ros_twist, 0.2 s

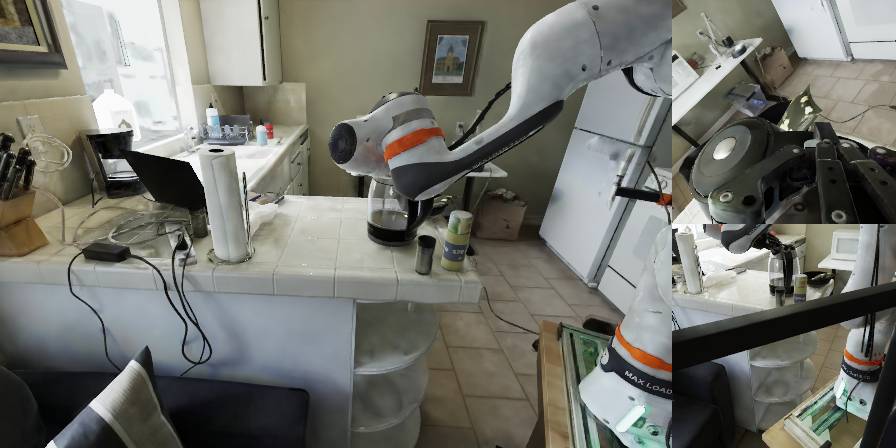R 502 -125 827, -17 -93 -33, -82 32 -47, 0. Camera 294 680 1045, 45 -79 -42, -87 -50 1

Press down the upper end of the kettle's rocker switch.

twist: {linear: {x: 0.002, y: 0.003, z: 0.000}, angular: {x: 0.00, y: 0.00, z: 0.00}}
gripper: {position: 0.000}
